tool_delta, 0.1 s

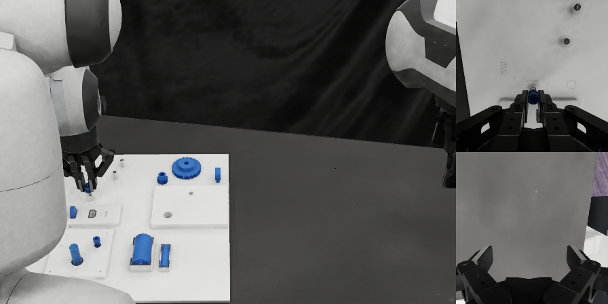R 314 593 647, 2 100 2, -11 2 -99, 85. L -281 847 860, 0 100 -1, 100 0 0, 12. Camera 908, 0 67 75, 100 0 0

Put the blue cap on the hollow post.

L500501503500500500488
